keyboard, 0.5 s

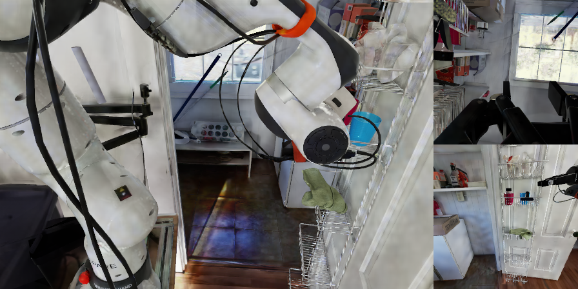R 237 297 684, 19 21 96, -98 9 17, 49. Camera 669, 0 54 84, 100 -1 0

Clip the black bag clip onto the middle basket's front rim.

> x1
